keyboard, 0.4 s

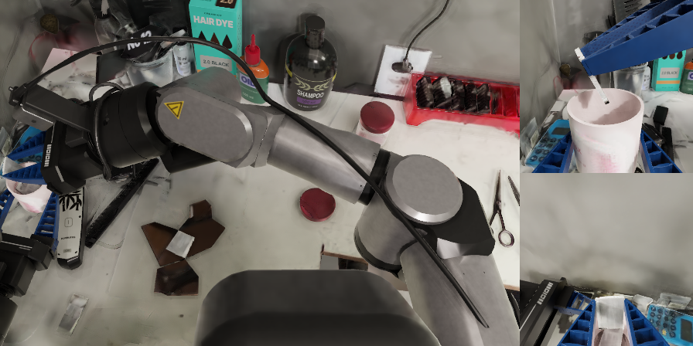R -308 678 393, -90 43 -5, -5 0 100, 25. L -307 750 390, 20 0 98, 98 0 -20, 53. Camera 857, 1 87 49, 100 -1 0

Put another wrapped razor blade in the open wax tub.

R> d3 f10 x25 L> x41
